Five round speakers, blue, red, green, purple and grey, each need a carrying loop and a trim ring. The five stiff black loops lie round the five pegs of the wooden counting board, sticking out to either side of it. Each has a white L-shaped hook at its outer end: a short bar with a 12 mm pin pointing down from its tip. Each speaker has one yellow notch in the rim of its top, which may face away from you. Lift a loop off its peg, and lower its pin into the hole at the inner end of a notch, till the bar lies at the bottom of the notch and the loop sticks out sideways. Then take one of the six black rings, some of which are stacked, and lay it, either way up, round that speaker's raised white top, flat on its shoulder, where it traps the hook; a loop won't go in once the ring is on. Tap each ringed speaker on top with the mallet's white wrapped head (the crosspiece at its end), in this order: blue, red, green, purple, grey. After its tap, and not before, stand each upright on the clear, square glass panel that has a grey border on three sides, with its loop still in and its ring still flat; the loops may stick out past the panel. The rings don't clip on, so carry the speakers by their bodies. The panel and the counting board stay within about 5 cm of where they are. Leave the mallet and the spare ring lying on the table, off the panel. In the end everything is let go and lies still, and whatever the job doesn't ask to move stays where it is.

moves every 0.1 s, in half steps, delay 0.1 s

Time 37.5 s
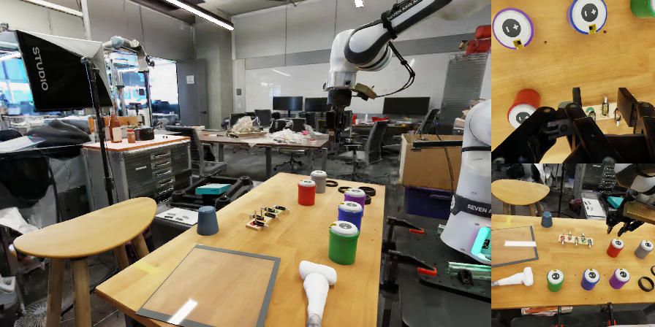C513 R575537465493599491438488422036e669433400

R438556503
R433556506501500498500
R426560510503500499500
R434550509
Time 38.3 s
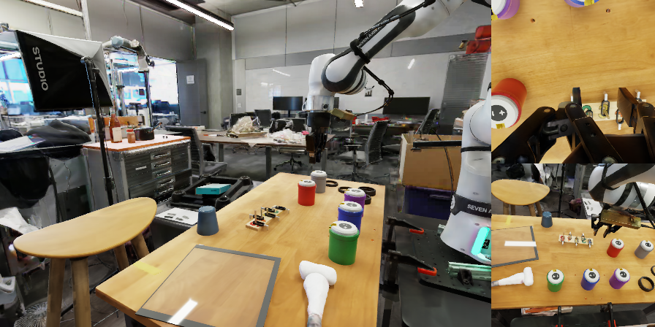C513 R559554466495600494441492420036e649432411

R432558508501500498500
R430560509501500496500
R422564509
R432554508
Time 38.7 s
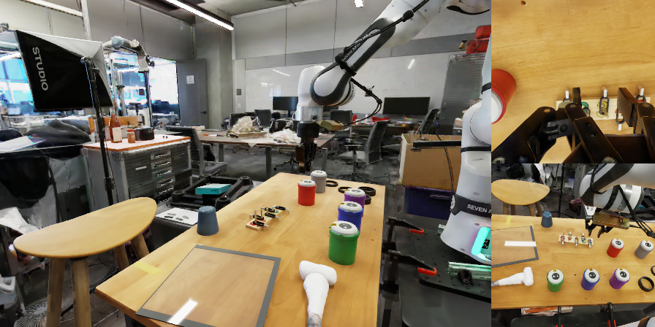C513 R550564467497600496442495419036e636435416

R430558509503500499500
R427562511
R423568511503500499500
R434556509
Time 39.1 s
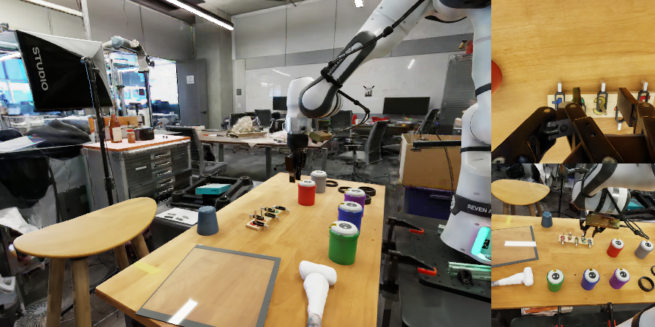C513 R543572468498600497443496418036e627438420

R434558509503500497500
R436554509
R438550510
R444546510505500497500
